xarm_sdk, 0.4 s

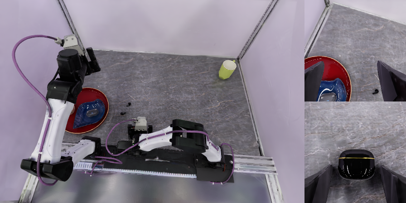R 144 84 19, 90 3 -43, 3 -100 0, 72. L 304 326 358, 92 23 -32, 27 -96 10, 78. Camera -191 6 919, 50 3 -87, 7 -100 1
right.set_servo_cartesian([144.1, 83.9, 18.6, -179.9, -64.4, 1.7])
right.set_gripper_position(731)
left.set_servo_cartesian([303.8, 326.0, 357.9, 162.7, -70.6, 32.1])
left.set_gripper_position(795)

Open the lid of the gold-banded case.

right.set_servo_cartesian([146.2, 81.7, 14.8, -180.9, -63.7, 1.7])
right.set_gripper_position(733)
left.set_servo_cartesian([303.8, 326.0, 358.1, 162.4, -70.6, 32.3])
left.set_gripper_position(797)
